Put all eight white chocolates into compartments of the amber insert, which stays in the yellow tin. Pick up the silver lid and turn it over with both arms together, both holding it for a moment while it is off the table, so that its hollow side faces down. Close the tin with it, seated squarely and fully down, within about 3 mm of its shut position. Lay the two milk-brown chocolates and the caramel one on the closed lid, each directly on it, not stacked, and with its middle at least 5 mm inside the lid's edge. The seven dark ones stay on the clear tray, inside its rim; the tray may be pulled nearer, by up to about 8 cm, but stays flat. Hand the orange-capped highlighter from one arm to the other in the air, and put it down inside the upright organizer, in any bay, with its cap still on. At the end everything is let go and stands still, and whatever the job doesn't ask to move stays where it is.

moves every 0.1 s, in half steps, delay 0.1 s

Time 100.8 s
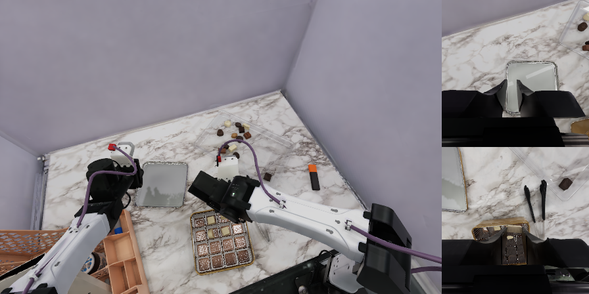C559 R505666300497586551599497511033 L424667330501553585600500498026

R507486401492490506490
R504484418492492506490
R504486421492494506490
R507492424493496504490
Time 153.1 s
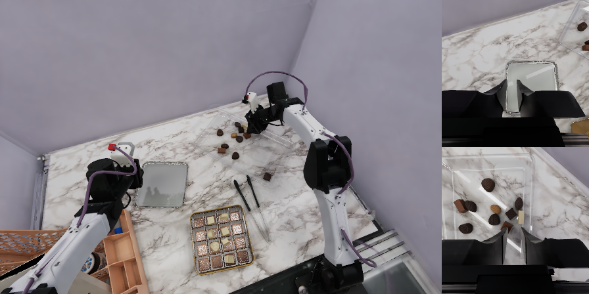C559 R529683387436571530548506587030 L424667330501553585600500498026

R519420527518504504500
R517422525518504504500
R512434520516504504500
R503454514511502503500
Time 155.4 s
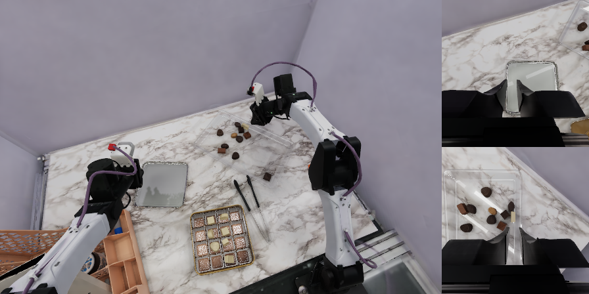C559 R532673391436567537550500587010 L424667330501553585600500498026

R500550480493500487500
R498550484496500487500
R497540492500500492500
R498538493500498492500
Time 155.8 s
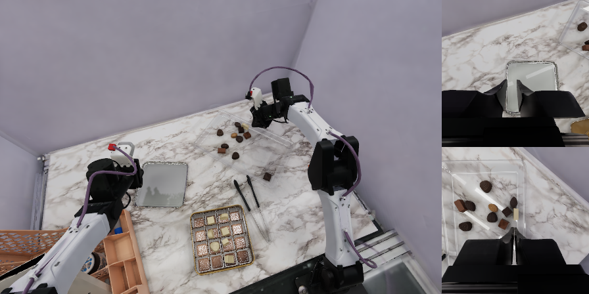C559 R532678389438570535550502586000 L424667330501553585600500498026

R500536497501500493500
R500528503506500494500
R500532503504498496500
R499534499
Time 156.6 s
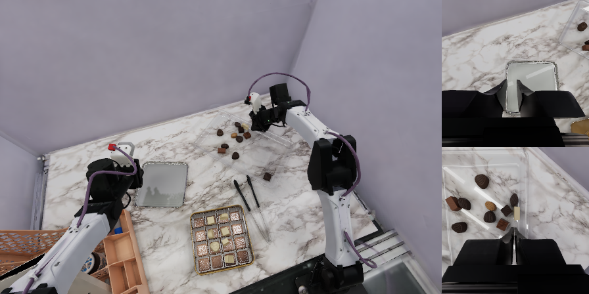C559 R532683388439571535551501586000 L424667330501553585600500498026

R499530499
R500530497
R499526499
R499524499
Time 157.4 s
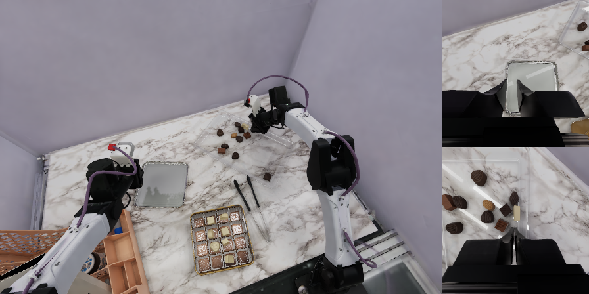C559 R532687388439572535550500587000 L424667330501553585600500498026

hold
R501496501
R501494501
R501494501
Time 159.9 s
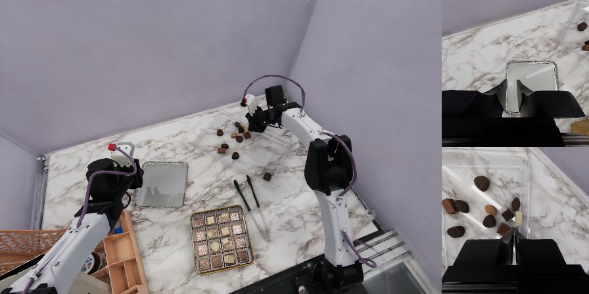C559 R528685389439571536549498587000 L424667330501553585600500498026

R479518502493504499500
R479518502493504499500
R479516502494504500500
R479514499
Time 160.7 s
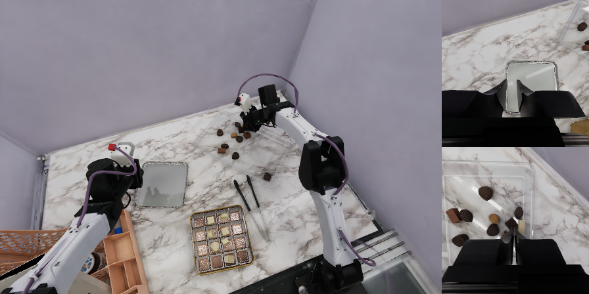C559 R523685390439571536549498587000 L424667330501553585600500498026

R483516500
R490516499
R494518497
R496516499
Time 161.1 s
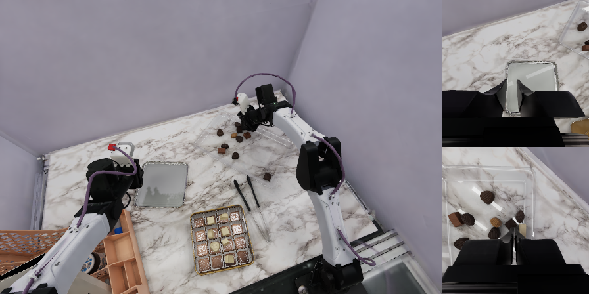C559 R521685390439571536549498587000 L424667330501553585600500498026

R496516499
R496516499
R496514499
R496510499
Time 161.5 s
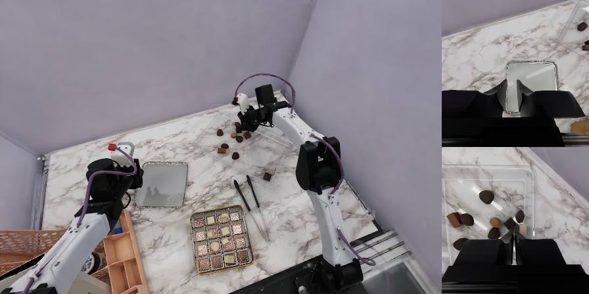C559 R521686390440571535550499587000 L424667330501553585600500498026

hold
hold
R501494501
R501494501
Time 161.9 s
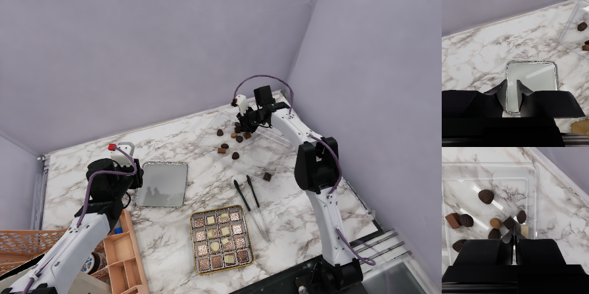C559 R520688390440572535550500586000 L424667330501553585600500498026

R501496501
R501496501
R501496501
R501496501
R501496501
R501496501
R501496501
R501496501
R501496501
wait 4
R503490500
R504484501
R507478501
R508472500
R506464500
R506456500
R504442501
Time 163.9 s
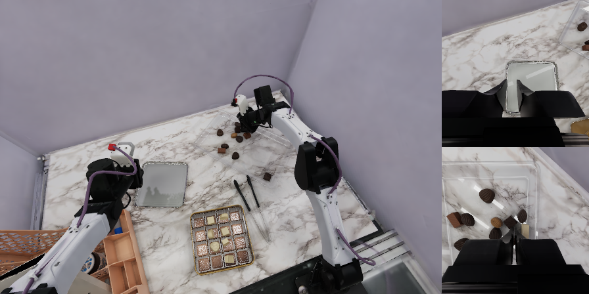C559 R520687389440573534550501586000 L424667330501553585600500498026

R501430501
R500414503
R499408501
R511424500501502501534
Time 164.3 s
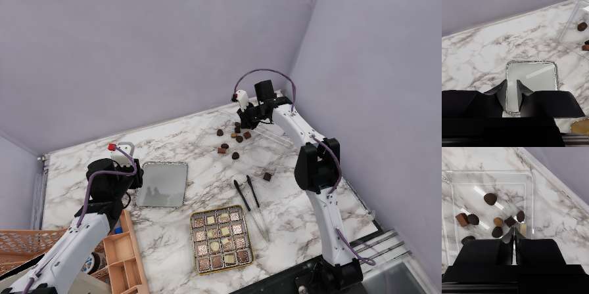C559 R520680390440572535550500586000 L424667330501553585600500498026

R523448497499504501534
R531480494496506501529
R535490495497506503500
R535490501500506503500
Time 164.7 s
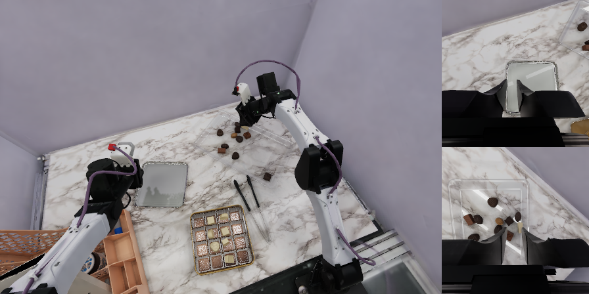C559 R521674391440572536551500586034 L424667330501553585600500498026

R530480507504506504500
R521464512510504507500
R519460512510504507500
R516460512510504507500
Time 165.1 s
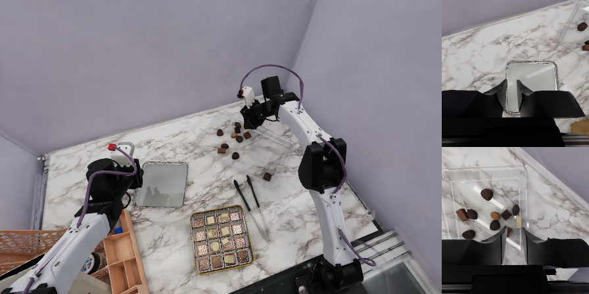C559 R526678390442573535553502585034 L424667330501553585600500498026

R511460511510504507500
R507464507507502507500
R504464504507502507500
R503460506507502507500
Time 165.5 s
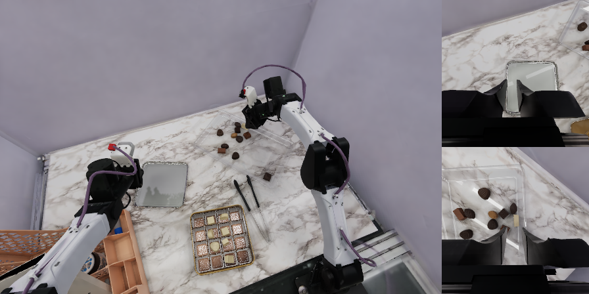C559 R527678391442573537554501584034 L424667330501553585600500498026

R503462506507502507500
R503460506506500506500
R501464504506500506500
R500472503504500504500
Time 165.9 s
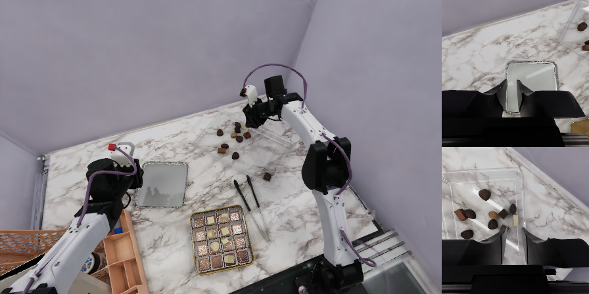C559 R528676391441571538555500584034 L424667330501553585600500498026

R499484501
R497496500
R499508499
R499512499
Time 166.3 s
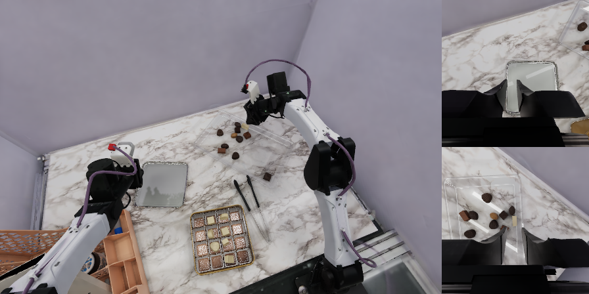C559 R528672392440569540555499584034 L424667330501553585600500498026

R499512499
R499512499
R499510499
R499510499
R500510500
R500510500
R500510500
R500510500
R500510500
R500510500
R500510500
R500508500
R500510500
R500510497
R500512497
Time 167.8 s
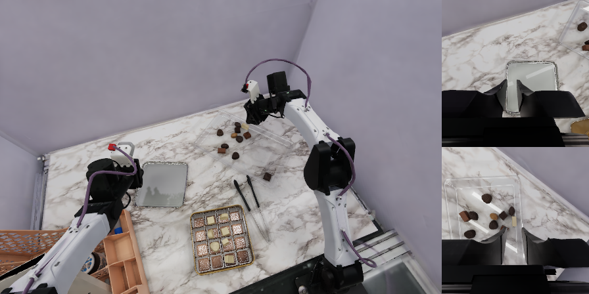C559 R528671392440569540555499584034 L424667330501553585600500498026

R501510496
R501508496
R500506497
R500504497
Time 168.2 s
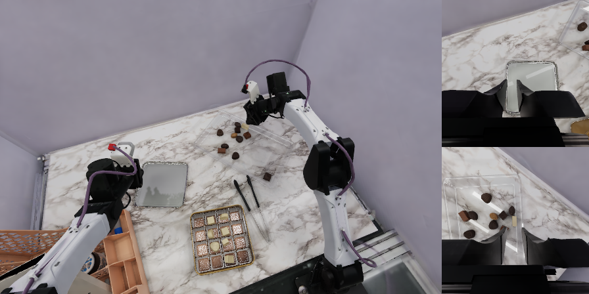C559 R528672392440569540555499584034 L424667330501553585600500498026

R501504499
R493518504499500499491
R483532509499500499491
R476540513499500499493
R475536517
R473518519
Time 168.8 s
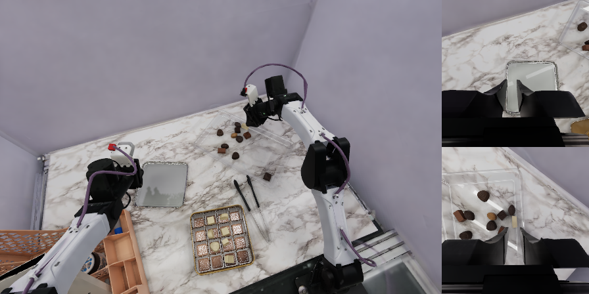C559 R527679392441571538555502583026 L424667330501553585600500498026

R478496517507500501500
R485482516510500501500
R490478513510502501500
R492478514510502501500
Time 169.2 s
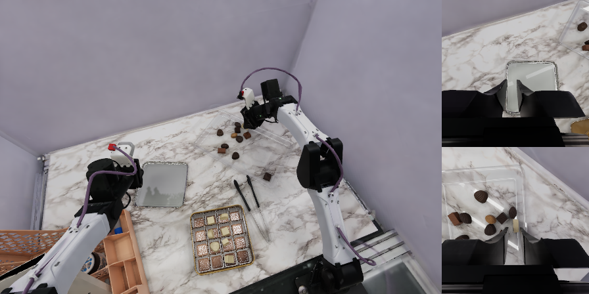C559 R525682393441572537555503584026 L424667330501553585600500498026

R492484511507502501500
R493492510507500501500
R492498509507500501500
R493504507
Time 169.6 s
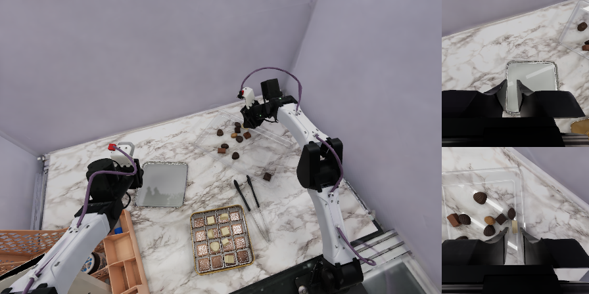C559 R525682394440571538555501583026 L424667330501553585600500498026

R493510504
R493508504
R492502506
R493502504
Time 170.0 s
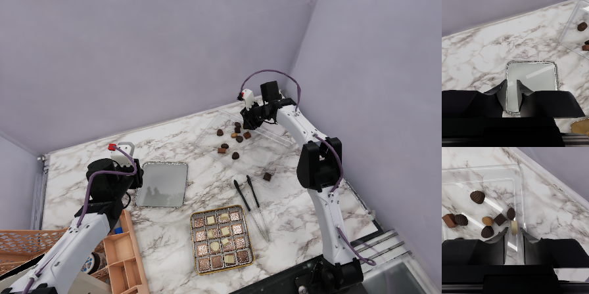C559 R525685394440571538555501583026 L424667330501553585600500498026

R493500504
R494496503
R493492504
R494492503
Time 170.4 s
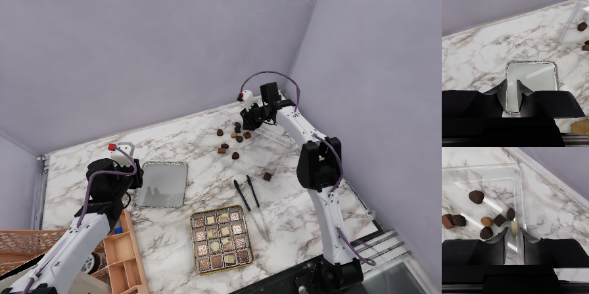C559 R525686394440570539555501583026 L424667330501553585600500498026

R494492503
R494492503
R496492504
R497492503
R500492503
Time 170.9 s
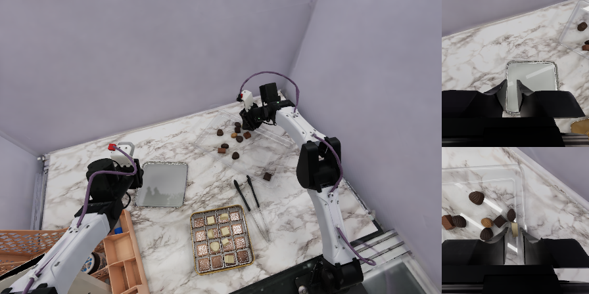C559 R524686394440570539555500584026 L424667330501553585600500498026

R501492501
R501492501
R500492500
R501492501
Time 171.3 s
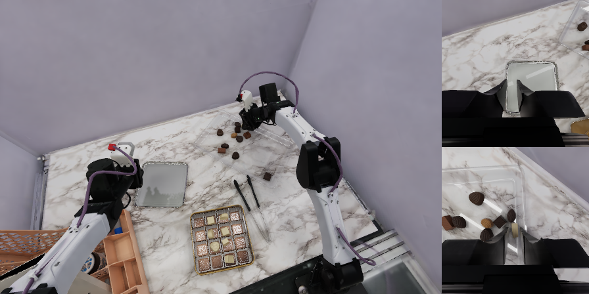C559 R524686394440570539555500584026 L424667330501553585600500498026

R503492500
R503492500
R503492500
R503492500
R503492500
R503492500
R501492501
R501492501
R501492501
R501492501
R500492500
R500492500
R500494500
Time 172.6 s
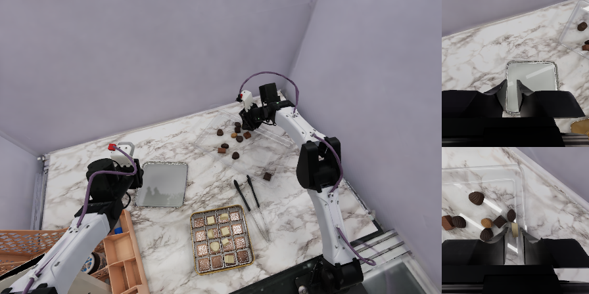C559 R524686394440570540555500583026 L424667330501553585600500498026

R500496500
R499500499500500500481
R497500500500500500481
R497500500500500500487
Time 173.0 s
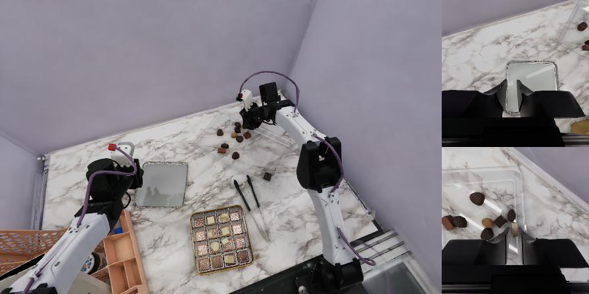C559 R524685394440570540555500583016 L424667330501553585600500498026

R500500500500500500495
R500500500500500500495
R500500500500500500495
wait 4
R501478499
R503454494
R503430480497504500490
R500408472499508499490
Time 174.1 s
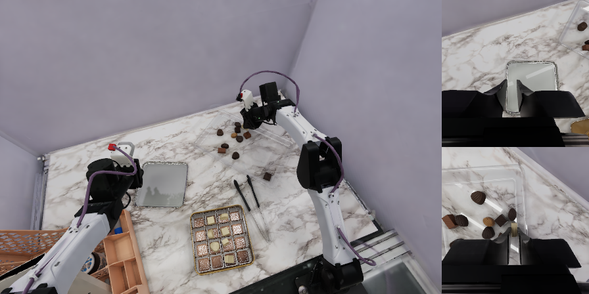C559 R524684393441571539555501583012 L424667330501553585600500498026

R496396452499514499490
R492402431496518499490
R484438410490520496490
R476466410490520496490
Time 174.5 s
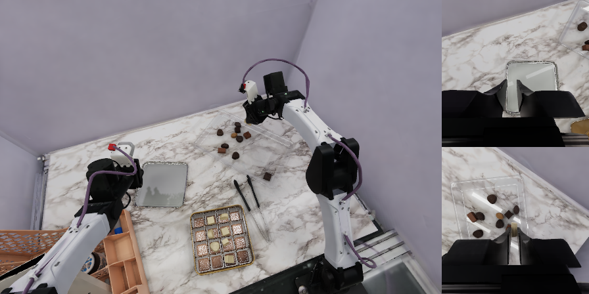C559 R525667386444571542560500580012 L424667330501553585600500498026

R478492425490520496490
R479508432491520497490
R481514434494522497490
R481516428494522497490
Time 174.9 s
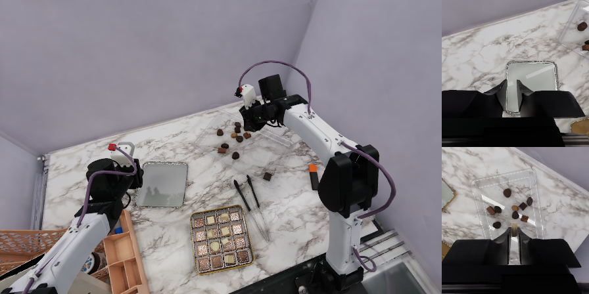C559 R522662372449575542566502576012 L424667330501553585600500498026

R475508425497522497490
R469500428500522500490
R471504427500524500490
R480508455500520500490
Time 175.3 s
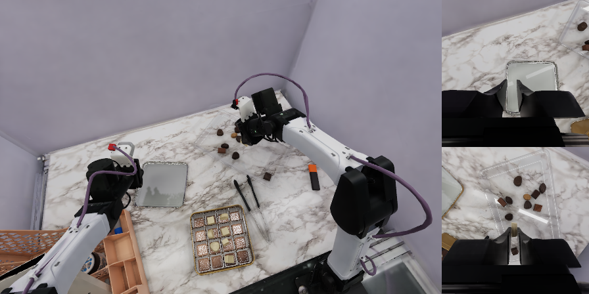C559 R519662357454578543571503570012 L424667330501553585600500498026

R482510455500520500490
R482514452499520499490
R482522430496522496490
R479516447497516497490
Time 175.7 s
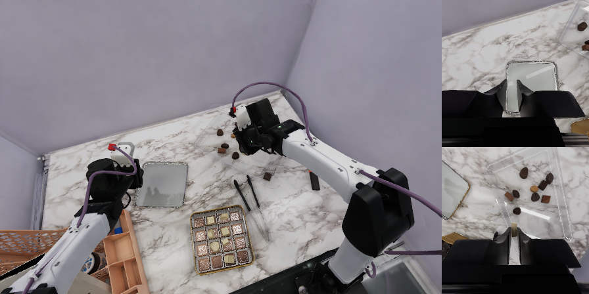C559 R517662347458579546576503564012 L424667330501553585600500498026

R478510448499518499490
R482514447499522499490
R483522428494524497490
R485520444496518496490
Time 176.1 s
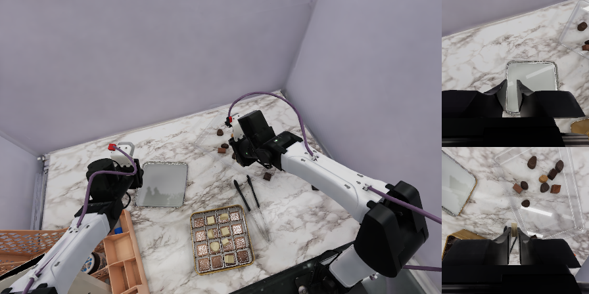C559 R514661336461580547580504560012 L424667330501553585600500498026

R482516444497518497490
R488520441494522494490
R490528421491524492490
R491524438493518493490
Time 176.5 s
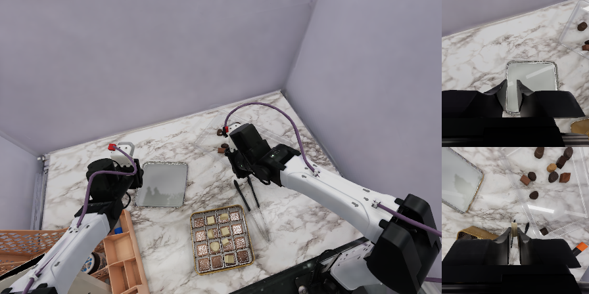C559 R510660326464580548583504555012 L424667330501553585600500498026

R493524438493520493490
R498526436491524492490
R496528421491526489490
R496528435493520490490
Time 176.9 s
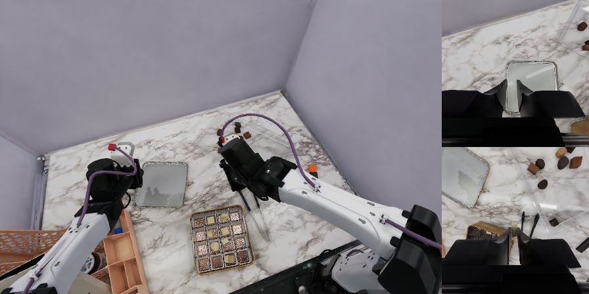C559 R507660315467581549587505550012 L424667330501553585600500498026

R498528434493522490490
R502528435493526490490
R500528422493526487490
R502528435493520487490
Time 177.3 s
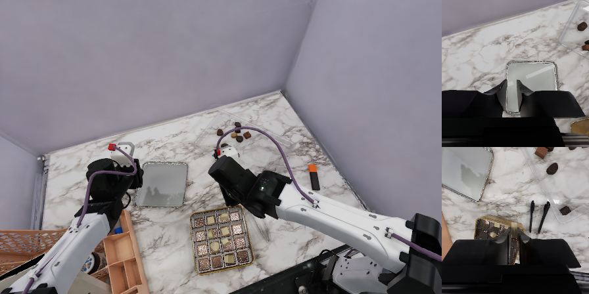C559 R504660304470583548589506544012 L424667330501553585600500498026

R503528436493522487490
R505526438496526487490
R500522425496526487490
R499520441497520489490
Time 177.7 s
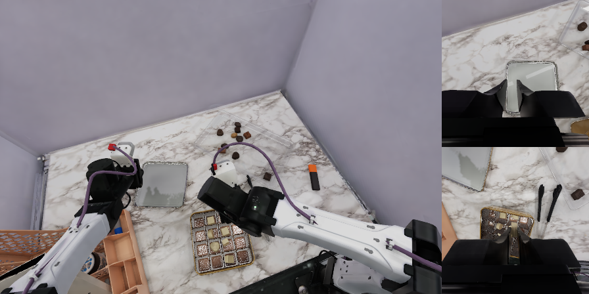C559 R502661292475585546592506538012 L424667330501553585600500498026

R498516445497522489490
R494514446500526489490
R488514432498526487490
R489522445500520486490
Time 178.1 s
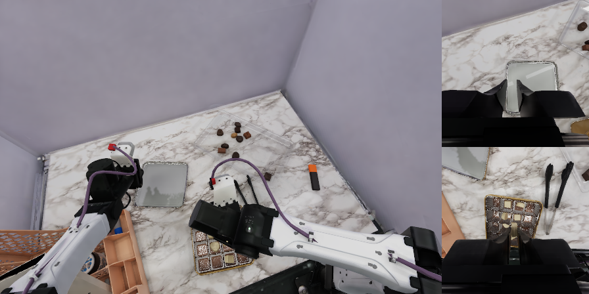C559 R500660281478586545594507532012 L424667330501553585600500498026

R496536446498522482490
R501542450500524480490
R499538452501520482490
R496544452504514484490
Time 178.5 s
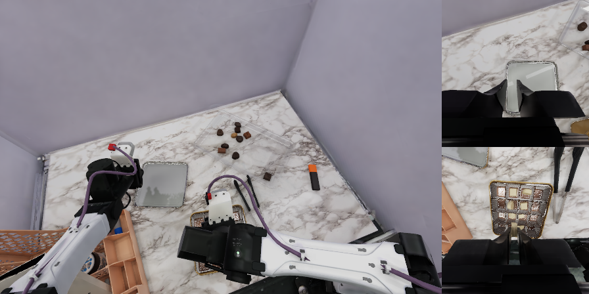C559 R497660270482588544596507526012 L424667330501553585600500498026

R501548467505514486490
R501548479505512486490
R503554486507510484490
R504554493507506484490
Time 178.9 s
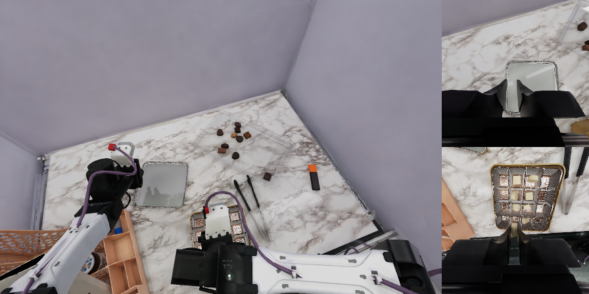C559 R496662263483589543597508522012 L424667330501553585600500498026

R508554497508506483490
R508552500508504483490
R510558504508504483490
R510562507508502483490
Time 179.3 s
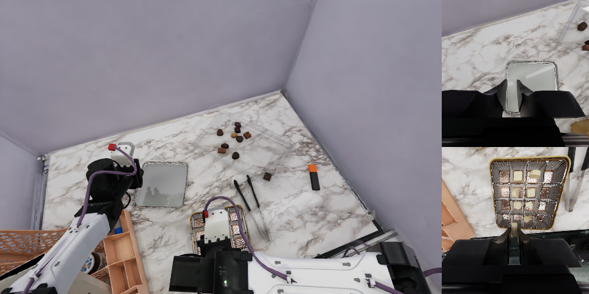C559 R495664261484589542598508520012 L424667330501553585600500498026

R511564508508502483490
R510558510510502484490
R509550508508502486490
R509546508508502486490
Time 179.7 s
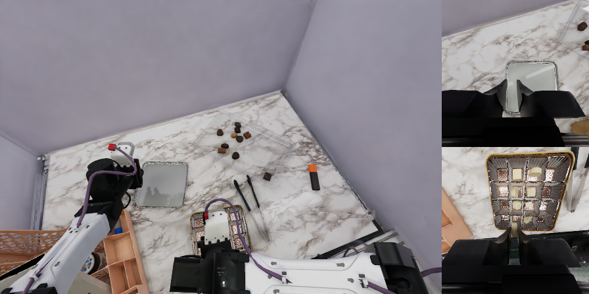C559 R495667260484589542598507520012 L424667330501553585600500498026

R509542508510502484490
R511542508508502483490
R511542508508502483490
R513538507507500484490
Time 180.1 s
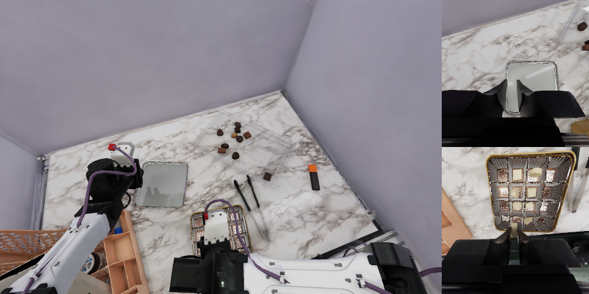C559 R495668261485589543598506520012 L424667330501553585600500498026

R511526505505500489490
R507510504504500496490
hold
hold
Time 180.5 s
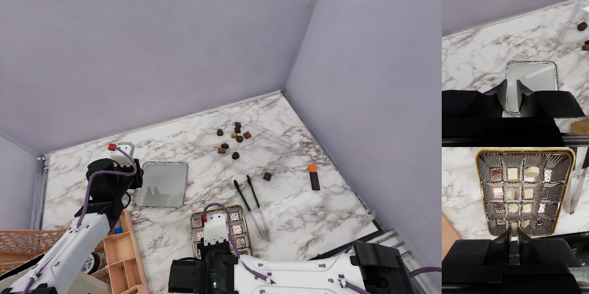C559 R496672262491588546598500520012 L424667330501553585600500498026

hold
hold
hold
R500508497
R499516499
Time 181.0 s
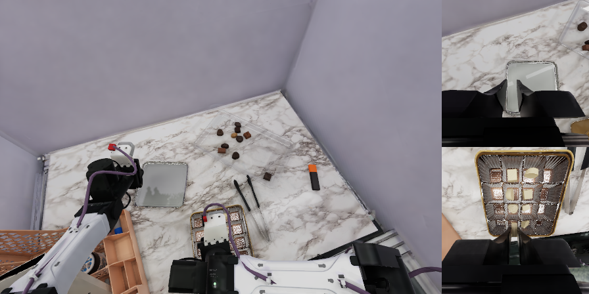C559 R497672262491588546598500520012 L424667330501553585600500498026

R499524499
R496526499
R494528497
R494530497
